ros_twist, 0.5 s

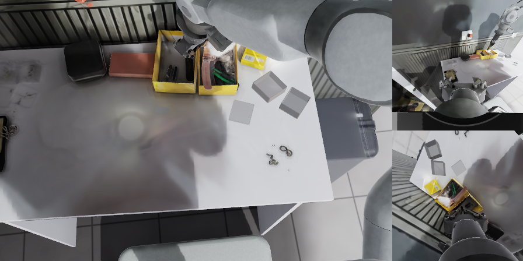R 627 -29 97, 25 7 -97, -63 77 -11, 9. L 297 449 200, 75 -32 -58, -38 -93 2, 89. Camera 112 4 915, 36 -3 -93, -9 -100 0

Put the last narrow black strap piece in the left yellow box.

right_twist: {linear: {x: 0.029, y: 0.038, z: -0.009}, angular: {x: 0.01, y: -0.04, z: 0.00}}
right_gripper: {position: 0.002}
left_twist: {linear: {x: 0.000, y: 0.000, z: 0.000}, angular: {x: 0.00, y: 0.00, z: 0.00}}
left_gripper: {position: 0.089}
